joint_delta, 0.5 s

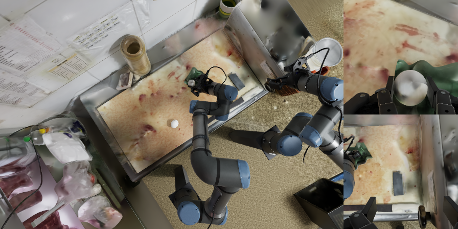R joints -73 -55 -113 -76 83 15, 377 -387 420, 45 0 -89, -1 -100 -1, 88. L joints -129 -133 -91 -28 131 -64, 595 -99 65, 60 36 -72, 51 -86 0, 45. Camera 448 141 1447, 4 -2 -100, -55 -84 0

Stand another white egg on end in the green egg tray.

L497506500491501497513
